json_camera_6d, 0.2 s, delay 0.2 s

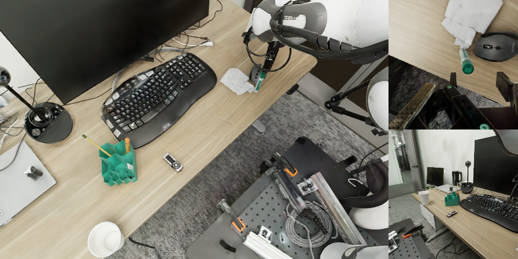R 264 -237 906, -1 45 89, 33 -84 43, 56. Camera 857, 1 -45 -89
{"arm": {"position": [0.264, -0.237, 0.906], "rotation": [-0.944, -0.299, 0.140, 0.330, -0.842, 0.427], "gripper": 0.056}}

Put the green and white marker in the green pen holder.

{"arm": {"position": [0.265, -0.233, 0.907], "rotation": [-0.944, -0.299, 0.142, 0.331, -0.841, 0.429], "gripper": 0.055}}
